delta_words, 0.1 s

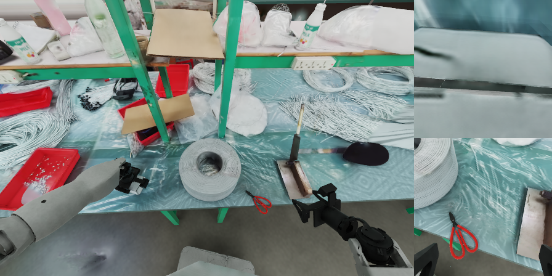R 363 627 179, -26 62 74, 94 0 33, 89. L -404 854 320, -18 98 5, -26 0 -97, 83. Base. Head 12 54. Camera 885, 0 81 58, 100 0 0

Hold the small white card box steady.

R right 0 L tipaway 0 close 2 B500500500
